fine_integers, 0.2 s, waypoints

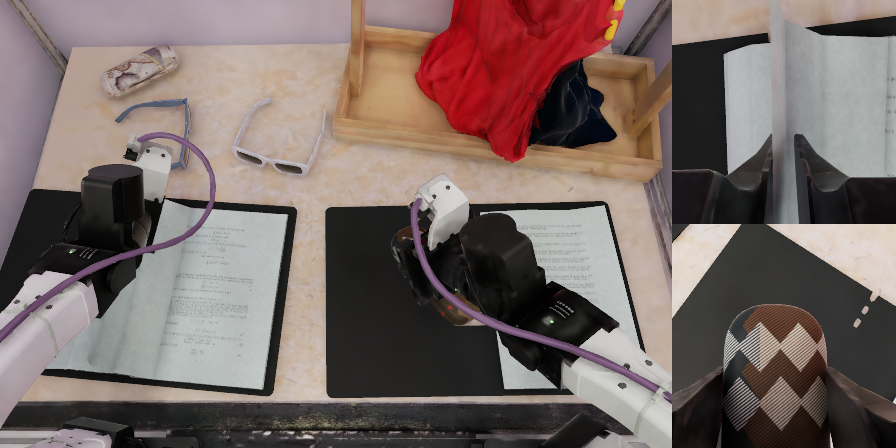R 272 -118 146, 67 47 -57, 57 -82 0, 60. L 342 319 119, 72 24 -65, -9 -90 -43, 11. Camera 3 -17 841, 41 3 -91, 1 -100 -3
27230,-11757,14639,-24465,-7651,-12771,6021,34219,31925,11910,-25286,3580,-10582,1073

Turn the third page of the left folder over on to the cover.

27212,-11763,14642,-24468,-7652,-12765,2013,34105,32010,11631,-25314,3580,-10411,1030
